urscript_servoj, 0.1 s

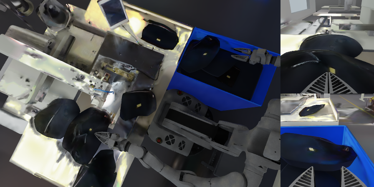R joints -151 -8 65 -113 39 -8 51, 201 -599 33, 89 0 -46, 0 -100 0, 47. L joints 48 33 21 -76 -47 34 18, 856 357 97, 92 9 -37, 10 -99 1, 0. Camera 617 174 1462, 7 -14 -99, -91 -42 0
servoj([-2.6360, -0.1459, 1.1294, -1.9742, 0.6872, -0.1406, 0.8877]) # right
rq_move(156) # right
servoj([0.8315, 0.5757, 0.3665, -1.3238, -0.8140, 0.5915, 0.3162]) # left
rq_move(255) # left

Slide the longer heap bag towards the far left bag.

rq_move(153) # right
servoj([0.7746, 0.5437, 0.3941, -1.2271, -0.7873, 0.5564, 0.2866]) # left
